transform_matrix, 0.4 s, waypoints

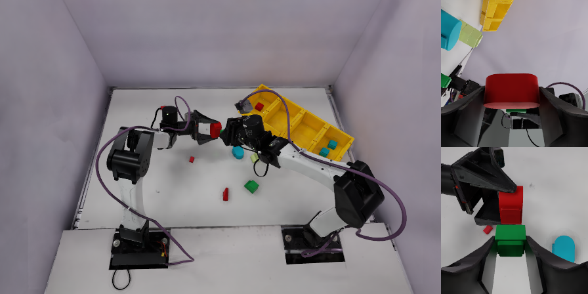R 350 -5 179, 72 54 -43, 42 -84 -35, 31. L 399 39 136, 19 -96 -18, 55 -5 83, 63. Camera -159 38 931, 51 -2 -86, -2 -100 1
right matrix: 0.548 0.418 0.724 0.350 -0.070 -0.840 0.538 -0.005 0.833 -0.345 -0.431 0.179; gripper: 0.031
left matrix: 0.811 0.552 0.193 0.399 0.262 -0.047 -0.964 0.039 -0.523 0.833 -0.183 0.136; gripper: 0.063

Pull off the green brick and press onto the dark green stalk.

right matrix: 0.655 0.455 0.604 0.297 0.140 -0.858 0.495 -0.044 0.743 -0.239 -0.625 0.182; gripper: 0.000
left matrix: 0.805 0.559 0.199 0.407 0.271 -0.049 -0.961 0.041 -0.527 0.828 -0.191 0.129; gripper: 0.022
